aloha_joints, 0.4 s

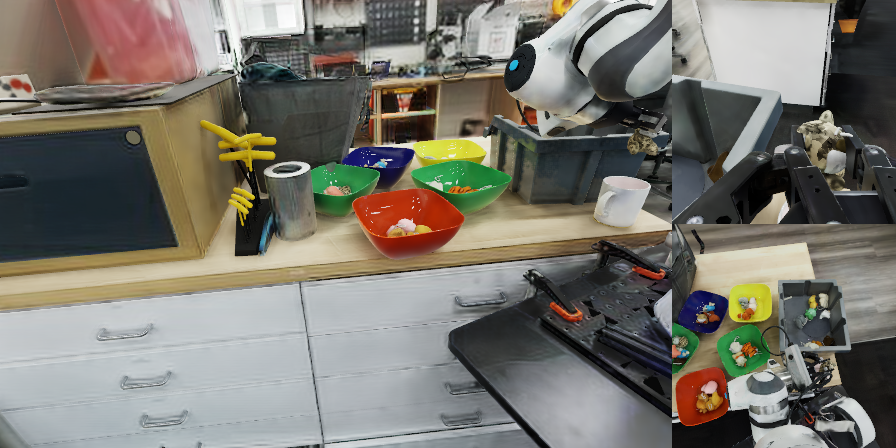R joints -6 -11 3 -164 -74 107 -27, 273 -241 209, -16 -92 -37, -98 18 -3, 32. Camera -98 578 398, 82 -33 -47, -41 -91 -7
[-0.113, -0.189, 0.047, -2.859, -1.295, 1.867, -0.475, 0.36]

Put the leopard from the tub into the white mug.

[-0.103, -0.094, 0.069, -2.891, -1.412, 1.876, -0.366, 0.00]
